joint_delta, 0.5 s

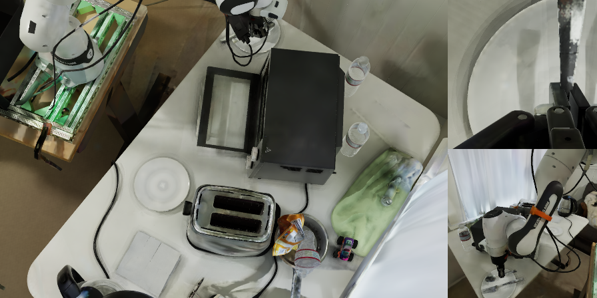R joints 15 30 18 -120 -17 149 -2, 476 325 47, -2 2 -100, -75 66 3, 7. Camera 719 -508 1449, -12 28 -95, 92 38 0

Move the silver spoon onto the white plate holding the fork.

R525536473523469514522493
